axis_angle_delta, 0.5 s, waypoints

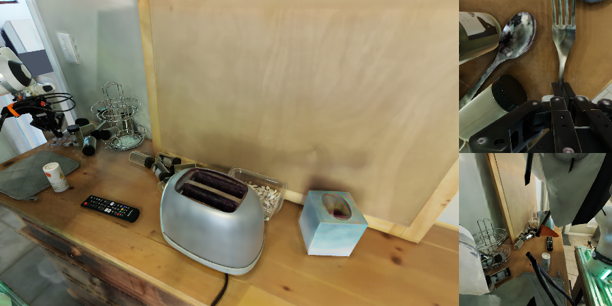R 507 449 30, 16 -14 -98, -61 77 -20, 6. Camera 86 -562 548, 74 35 -57, 46 -89 5

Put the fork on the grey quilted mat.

position: -10.9 -12.4 3.1; rotation: 0.04 -0.04 -1.00 14.6; gripper: 0.0
